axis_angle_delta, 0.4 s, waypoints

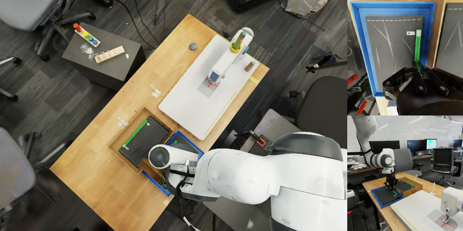R 476 272 37, 0 0 -100, 100 -1 0, 12. Camera 454 226 1007, 12 -14 -98, -76 -65 0

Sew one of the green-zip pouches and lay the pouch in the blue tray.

position: -0.1 0.3 0.1; rotation: 0.93 0.34 -0.14 0.3; gripper: 0.0
